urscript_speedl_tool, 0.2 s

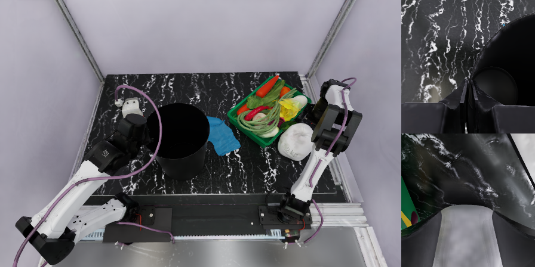R 470 888 548, 0 100 0, 78 0 -62, 69. L -210 685 431, -2 50 87, 99 -12 8, 6. Camera 936, -2 86 52, 100 2 0

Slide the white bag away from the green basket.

speedl(in_tool([-0.094, 0.000, 0.013, 0.02, -0.10, 0.10]), a=5) # right
rq_move(50) # right
speedl(in_tool([0.124, 0.001, 0.033, 0.00, -0.03, -0.01]), a=5) # left
rq_move(255) # left
